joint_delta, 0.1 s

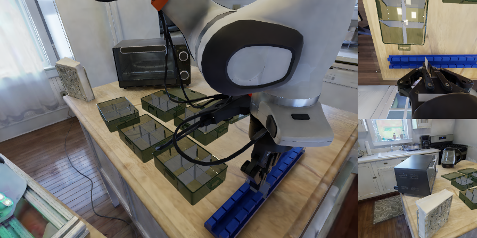R joints -75 31 15 -107 -10 136 54, 315 -558 51, 0 0 -100, 95 -30 0, 13. Camera 9 -560 384, 71 45 -54, 52 -85 -4

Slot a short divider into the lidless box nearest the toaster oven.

R498495500496500499499487
